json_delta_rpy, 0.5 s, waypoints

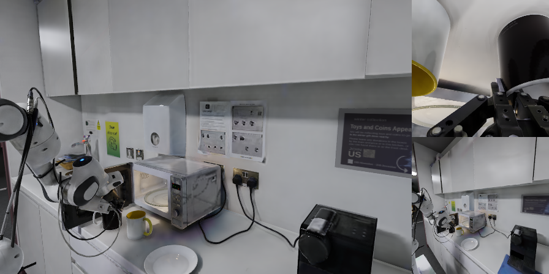R 519 179 89, 55 18 -82, -31 95 0, 10. Camera -102 -756 579, 81 57 -14, 58 -82 0

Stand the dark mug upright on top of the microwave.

{"arm": {"position": {"x": 56.5, "y": -40.7, "z": 194.5}, "rotation": {"roll": 0.1, "pitch": -0.6, "yaw": -9.8}, "grip": 0.00}}
